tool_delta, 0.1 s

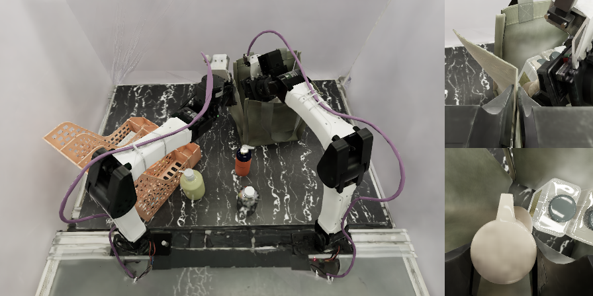R 100 646 589, -34 72 60, 87 -1 50, 46. L 20 564 570, 35 18 92, 92 -23 -31, 3. Camera 846, -2 86 51, 100 2 0

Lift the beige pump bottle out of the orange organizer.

R525508523501506500455 L498499500500499500497
